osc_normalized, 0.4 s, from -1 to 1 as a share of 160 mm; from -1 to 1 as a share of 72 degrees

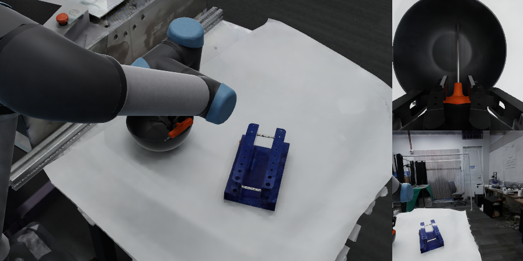R 571 220 79, -2 12 -99, 100 -2 -2, 29. Camera -60 -436 999, 50 47 -72, 68 -73 0

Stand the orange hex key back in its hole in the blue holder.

[-0.002, -0.002, 0.002, 0.000, 0.000, 0.000, 0.31]
